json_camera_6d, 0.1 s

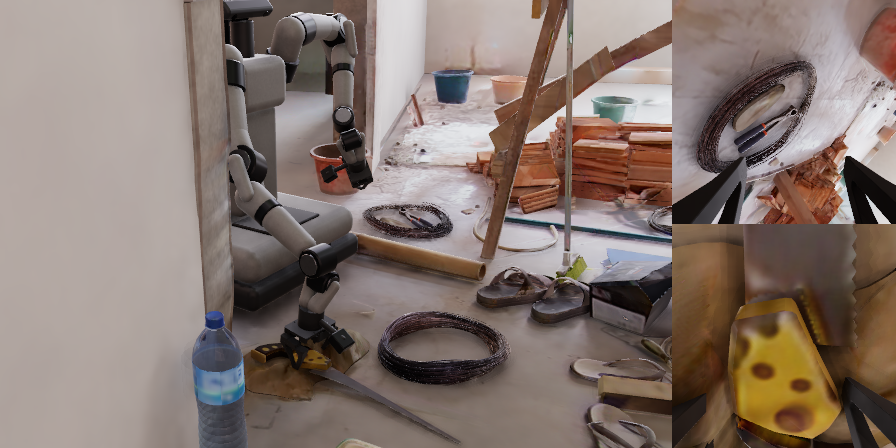R -64 299 1625, -9 90 42, -64 27 -72, 73. L 72 -141 2275, 11 41 90, -31 -85 42, 62. Camera 866, 0 -94 -34
{"right": {"position": [-0.064, 0.299, 1.625], "rotation": [0.765, 0.334, -0.551, -0.638, 0.271, -0.721], "gripper": 0.073}, "left": {"position": [0.072, -0.141, 2.275], "rotation": [-0.944, 0.328, -0.038, -0.312, -0.850, 0.425], "gripper": 0.062}}

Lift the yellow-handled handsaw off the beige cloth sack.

{"right": {"position": [-0.064, 0.299, 1.625], "rotation": [0.764, 0.334, -0.552, -0.639, 0.271, -0.720], "gripper": 0.033}, "left": {"position": [0.072, -0.141, 2.275], "rotation": [-0.944, 0.328, -0.038, -0.312, -0.850, 0.425], "gripper": 0.064}}
